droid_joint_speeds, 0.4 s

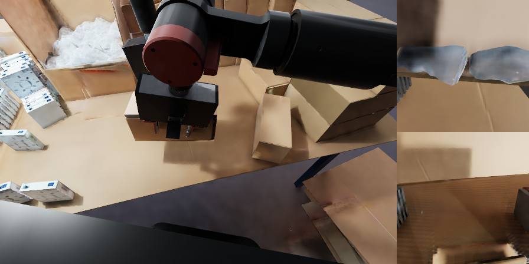R joints 21 118 5 -62 -81 -83 83, 379 114 177, 16 20 -97, -16 97 18, 70. L joints -56 96 76 -74 -9 -72 -21, 492 139 184, -5 -19 -98, -16 97 -18, 69. Torso joints 430. Base. Head 10 52. Camera 105 9 539, 61 9 -79, 16 -99 1

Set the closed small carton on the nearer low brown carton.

[0.00, 0.00, 0.00, 0.00, 0.00, 0.00, 0.00, 0.01, 0.00, 0.00, 0.00, 0.00, 0.00, 0.00, 0.00, 0.00, 0.000, 0.013, -0.048, 0.015, 0.00, 0.00]
